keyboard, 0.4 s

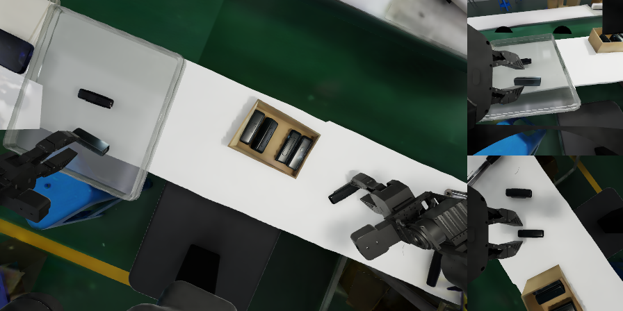R 327 663 -125, 1 100 1, -55 0 84, 44. L -410 625 -7, 26 87 42, -47 50 -73, 49. Camera 718, -1 100 -5, 100 1 0

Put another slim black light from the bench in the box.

L> d3 f21 s4 i7 l4
